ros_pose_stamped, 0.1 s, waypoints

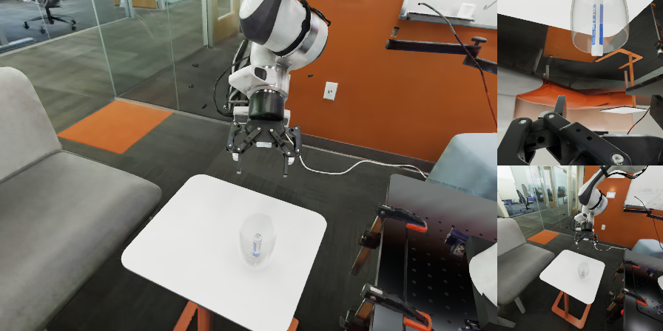R 450 -24 218, -27 75 -61, -94 -34 0, 87. Camera 310 410 589, 29 -74 -61, -92 -40 5
pose: {position: {x: 0.4498, y: -0.0244, z: 0.2176}, orientation: {x: -0.734, y: 0.515, z: 0.361, w: 0.256}}
gripper: {position: 0.0872}

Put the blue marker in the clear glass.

pose: {position: {x: 0.4484, y: -0.0249, z: 0.2260}, orientation: {x: -0.733, y: 0.510, z: 0.371, w: 0.254}}
gripper: {position: 0.0878}
